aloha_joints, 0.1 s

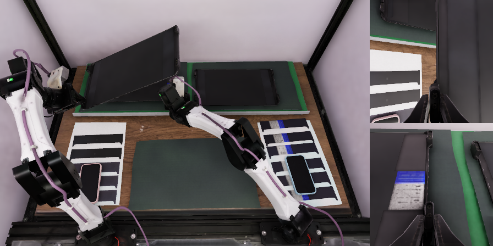R joints 43 149 123 -13 34 25, 551 67 62, 86 1 -51, 0 -100 -1, 9. L joints 25 98 105 -77 35 11, 369 375 267, 49 -39 -78, 2 -89 46, 9. Camera -161 38 953, 54 0 -84, -2 -100 -1
[0.442, 1.715, 1.835, -1.353, 0.607, 0.192, 0.11, 0.742, 2.608, 2.146, -0.219, 0.600, 0.442, 0.10]

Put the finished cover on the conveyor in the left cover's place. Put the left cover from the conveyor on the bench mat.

[0.442, 1.715, 1.835, -1.353, 0.607, 0.192, 0.00, 0.743, 2.633, 2.145, -0.203, 0.606, 0.446, 0.28]
